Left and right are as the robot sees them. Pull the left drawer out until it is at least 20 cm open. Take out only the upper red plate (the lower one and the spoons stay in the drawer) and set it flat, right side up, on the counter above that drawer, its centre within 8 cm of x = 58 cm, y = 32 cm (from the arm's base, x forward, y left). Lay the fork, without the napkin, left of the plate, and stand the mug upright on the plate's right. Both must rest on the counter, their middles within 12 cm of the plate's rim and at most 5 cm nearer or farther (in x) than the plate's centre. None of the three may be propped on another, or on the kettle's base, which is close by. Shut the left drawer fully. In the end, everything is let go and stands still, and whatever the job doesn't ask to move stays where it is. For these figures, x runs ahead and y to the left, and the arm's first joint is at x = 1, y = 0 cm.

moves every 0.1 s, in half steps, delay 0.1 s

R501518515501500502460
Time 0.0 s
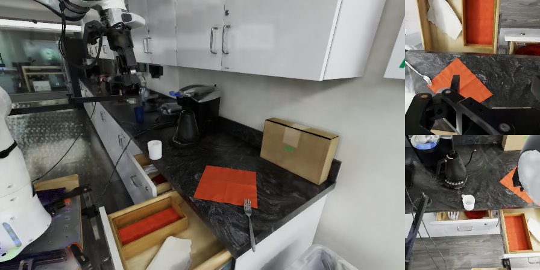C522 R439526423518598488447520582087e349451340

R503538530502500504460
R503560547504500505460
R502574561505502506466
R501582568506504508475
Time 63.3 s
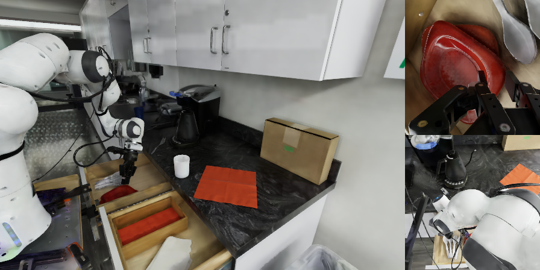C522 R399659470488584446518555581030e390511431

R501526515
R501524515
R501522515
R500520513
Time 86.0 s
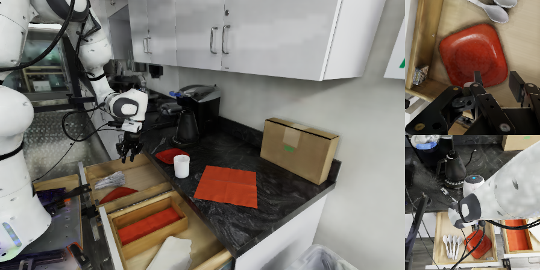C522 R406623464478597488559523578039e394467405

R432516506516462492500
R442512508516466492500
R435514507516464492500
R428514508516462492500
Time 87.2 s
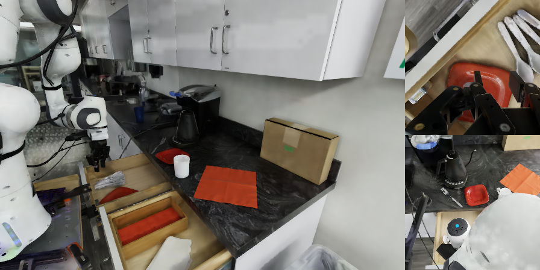C522 R374630458493600495512506599039e378466406

R421522507510468489500
R418520506510470489500
R411518505509472487500
R409516504508474485500
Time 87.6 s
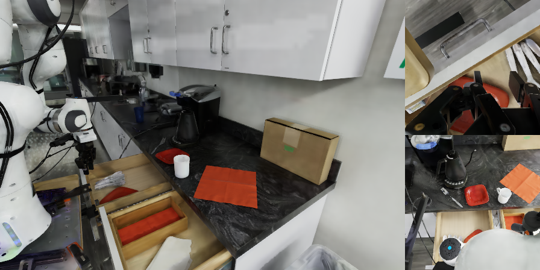C522 R362632455499600497494503600039e368467406

R409516504508476485500
R431514509508482489500
R449530513507488492500
R469544519508492494500
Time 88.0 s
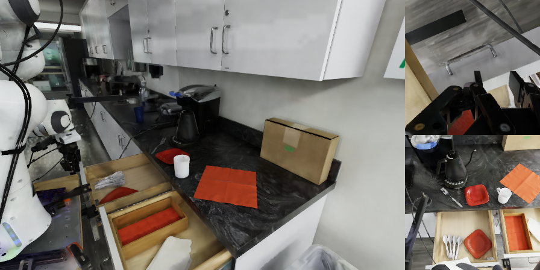C522 R349633451505600498482503598039e356468404

R479554526506494495500
R480556527506496495500
R477552531507496497500
R478540533507498497500
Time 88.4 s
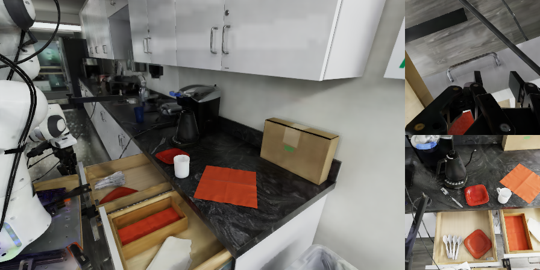C522 R348638450508600499479503598039e351472405

R482536533506500499500
R485534534506502499500
R487534533506502499500
R487534533507502501500
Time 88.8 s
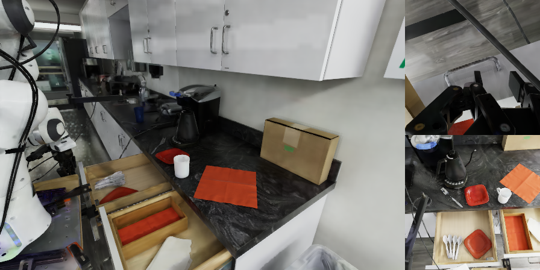C522 R347641450509600499478503597039e349475407

R486536531507502501500
R486534531505502502500
R485528529
R483522530
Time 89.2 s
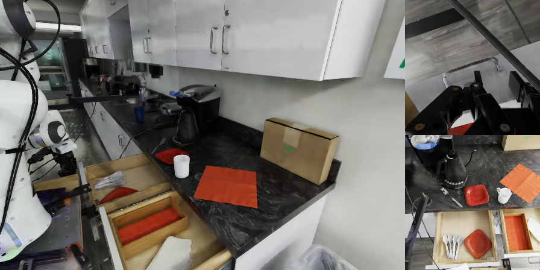C522 R347643450510600499478503597039e348477408

R482518528505502502500
R482516528505502502500
R482516528505502502500
R484516523
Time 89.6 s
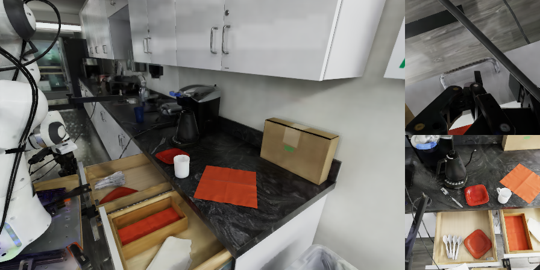C522 R347644452509600500478502597039e347478409

R489514514
R494510507
R498504501
hold
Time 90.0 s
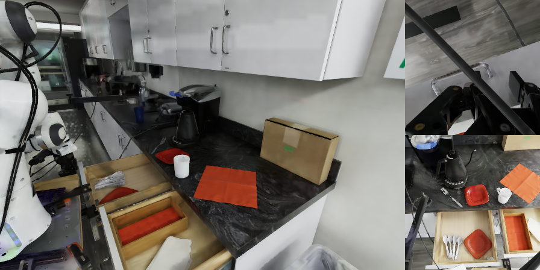C522 R345646454509600502478500598039e347480410

R502494499
R502494499
R502494499
R501494497
R499494498
R499494498
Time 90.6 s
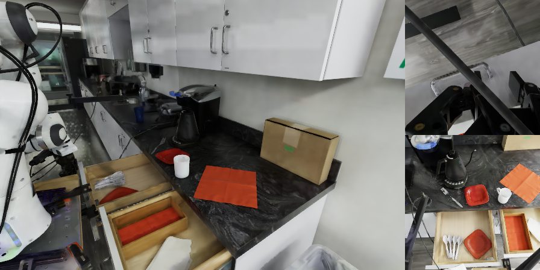C522 R345646454509600502478500598039e347481411

R499494498
R499494498
R499494498
R501496497
R502496495
R502498495
R502498495
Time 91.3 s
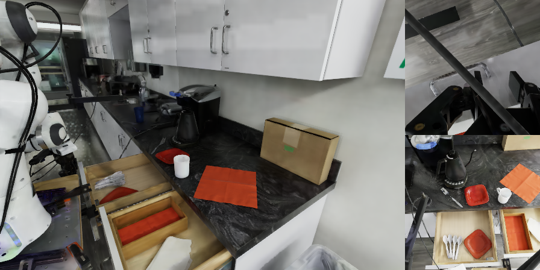C522 R345646454509600502478500598039e347480410

R503500496
hold
hold
hold
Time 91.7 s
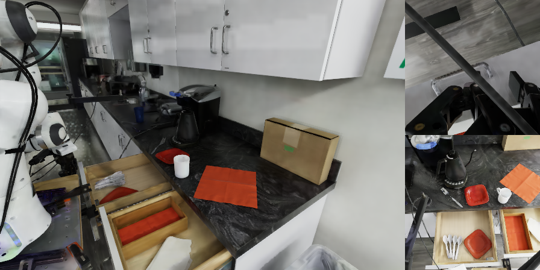C522 R346646454509600502479500598039e348480411

hold
R511500508
R524500517
R537500527
R547500533
R561500544502492495500
R580502557504490489500
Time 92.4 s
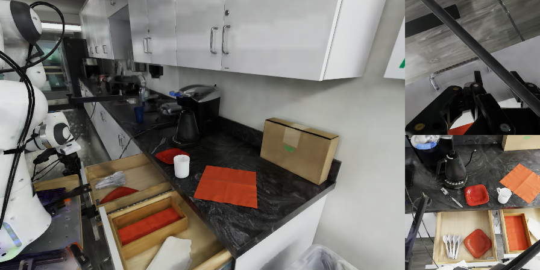C522 R350646456508600501478500598039e350480412

R586502561505488487500
R597504569506488484500
R603508573507486481500
R606512574508484480500
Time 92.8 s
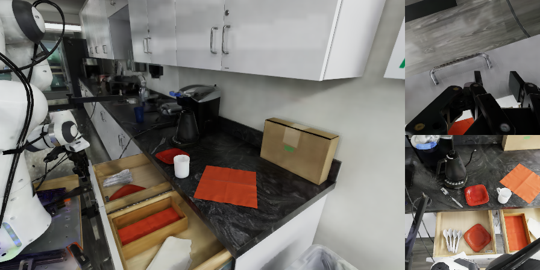C522 R360644462513599504473499596039e352480413

R584514560506488484500
R583516562507486483500
R584516564507486483500
R593516569508484480500
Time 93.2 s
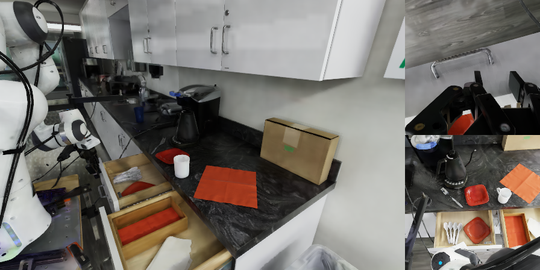C522 R371644468518598507469499595039e353482415

R578516561507486483500
R584516564509486482500
R590516568509484482500
R597514573510482480500
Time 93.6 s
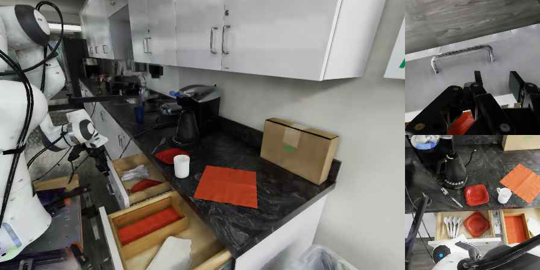C522 R380644474523597510464499593039e353485417

R580514561509484482500
R586514565509484482500
R590514568509482482500
R598514575510482480500
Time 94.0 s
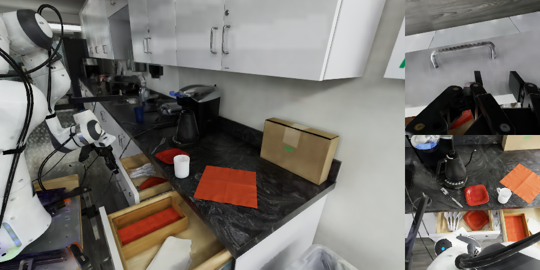C522 R390644480528595513459499591039e353489419

R581512563507484483500
R587512567509484482500
R592512572509482482500
R599512577510480480500
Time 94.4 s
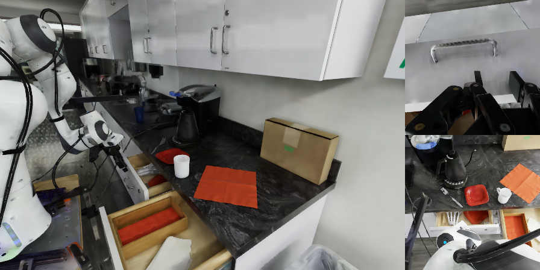C522 R399645486532593517454499589039e354493421

R582512565507484483500
R585510568509484482500
R583510567509484482500
R580510566507482483500
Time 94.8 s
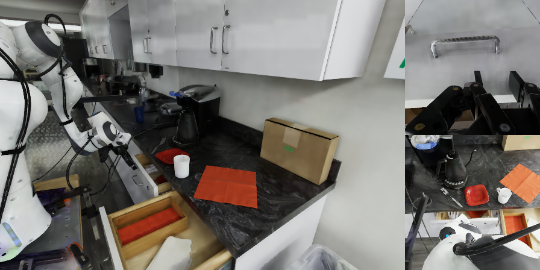C522 R409645492537591521450500587039e356497424

R568510559507484486500
R562508555507486488500
R555508549506488488500
R543508544506488488500
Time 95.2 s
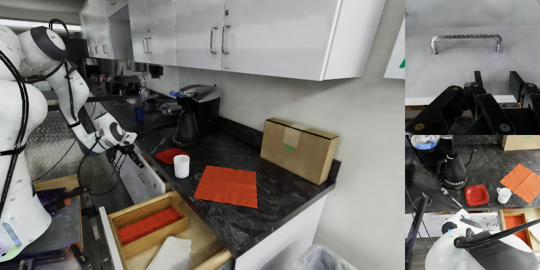C522 R417645496539589524447500585039e358501426

R538508542505490491500
R534506539505490491500
R532506540504490494500
R532506540504490494500
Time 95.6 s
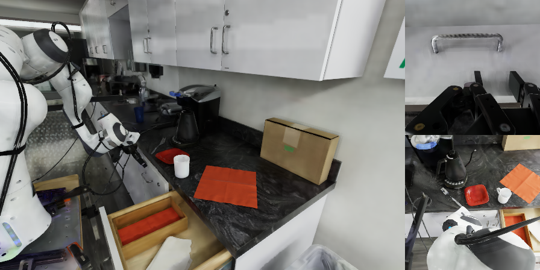C522 R420645498540588525447500585039e359502427

R529506537504492494500
R529506537504492494500
R529506537502492495500
R525506534502492495500
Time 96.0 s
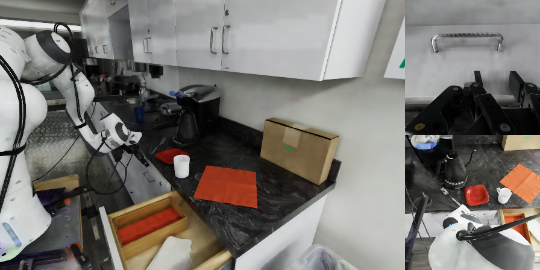C522 R422645499540588525446500584039e361503427

R522506532502492495500
R516506530502492495500
R513508527502492495500
R510508526502494495500
